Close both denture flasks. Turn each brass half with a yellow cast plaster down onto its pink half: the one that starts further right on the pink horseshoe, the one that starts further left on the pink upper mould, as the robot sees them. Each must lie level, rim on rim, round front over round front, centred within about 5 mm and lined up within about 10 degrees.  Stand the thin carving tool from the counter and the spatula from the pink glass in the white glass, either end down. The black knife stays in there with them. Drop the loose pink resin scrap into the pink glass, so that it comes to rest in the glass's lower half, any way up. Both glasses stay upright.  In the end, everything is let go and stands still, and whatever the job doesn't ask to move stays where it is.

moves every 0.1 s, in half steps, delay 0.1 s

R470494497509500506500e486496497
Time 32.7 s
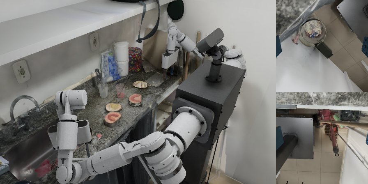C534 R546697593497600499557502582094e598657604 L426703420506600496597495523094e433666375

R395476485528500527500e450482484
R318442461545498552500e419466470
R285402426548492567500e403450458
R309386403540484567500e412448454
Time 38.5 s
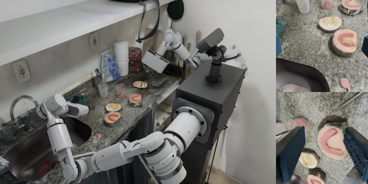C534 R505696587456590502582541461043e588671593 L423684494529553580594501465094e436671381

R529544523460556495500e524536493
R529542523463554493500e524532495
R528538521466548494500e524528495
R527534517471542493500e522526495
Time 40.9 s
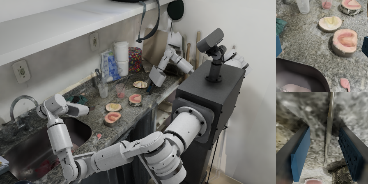C534 R512732595460590485534500406025e600691585 L423684494529553580594501465094e436671381

R500500500500500500482
R500500500500500500495
hold
hold
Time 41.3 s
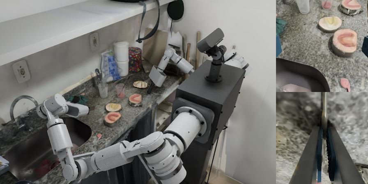C534 R512732595460590485534500406004e600691586 L423684494529553580594501465094e436671381

R500482502e495492505
R500448500e485478513
R500442500e484476515
R500470502e492486508
R500494500
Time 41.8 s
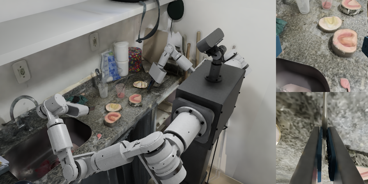C534 R512724594460590484535499406004e598688587 L423684494529553580594501465094e436671381

hold
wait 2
R494494501503496503496e496496501
R478474497511484507496e489488504
R457450492522470513496e476476507
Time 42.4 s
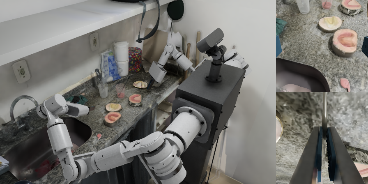C534 R512723594460590485538502407004e597687588 L423684494529553580594501465094e436671381

R439426490532458520496e469468509
R430412483540448524496e465460510
R425396476545442525496e462452512
R429390471549440526496e461448509
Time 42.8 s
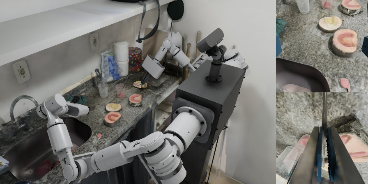C534 R499707591450587493564531430004e591680590 L423684494529553580594501465094e436671381

R432388465552440525496e463446508
R439392463552444523496e465444508
R449400463549450520496e472446506
R463418466541460516496e476456505
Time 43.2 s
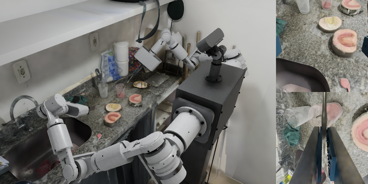C534 R485684584437578500577561481004e583669591 L423684494529553580594501465094e436671381

R473438473532470512496e483466502
R485464484519482507496e489480502
R493486494507494504496e496492499
hold
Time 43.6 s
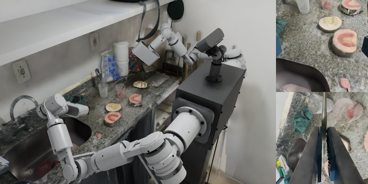C534 R480672579431573502573568509004e580662592 L423684494529553580594501465094e436671381

hold
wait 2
R490502500502498500496e495496497
R463506501510494500496e484492490
R431514504522488501496e472486481
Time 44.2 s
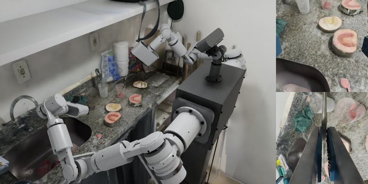C534 R478673579431572503572568512004e579661591 L423684494529553580594501465094e436671381

R406524506534482502496e463482475
R392528513545478502496e456476469
R388530521555476501496e453472464
R393530528566474499496e454468460
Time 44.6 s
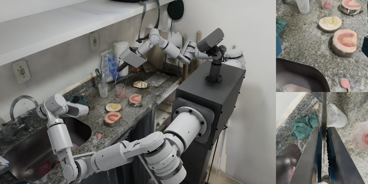C534 R457678582429569514567561542004e571657585 L423684494529553580594501465094e436671381

R403520535570472498496e458466461
R416510535571474496496e460466462
R434500534565478495496e468470464
R453494526551482494496e476478472
